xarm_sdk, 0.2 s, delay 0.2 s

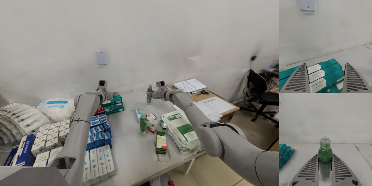R 597 -80 130, 83 39 -41, 42 -91 -1, 43. L 513 238 166, 90 1 -43, 1 -100 0, 119. Base. Camera -237 25 613, 86 -2 -51, -1 -100 2
right.set_servo_cartesian([597.1, -80.1, 130.4, -179.0, -66.0, 24.1])
right.set_gripper_position(302)
left.set_servo_cartesian([512.9, 238.3, 166.5, -179.5, -64.6, -0.1])
left.set_gripper_position(841)
base.move(0.0, 0.0, 0.0)

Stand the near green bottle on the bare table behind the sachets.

right.set_servo_cartesian([597.4, -80.3, 121.0, -179.1, -66.1, 24.2])
right.set_gripper_position(274)
left.set_servo_cartesian([512.8, 238.3, 166.4, -179.5, -64.6, -0.1])
base.move(-0.1, 0.0, 0.0)
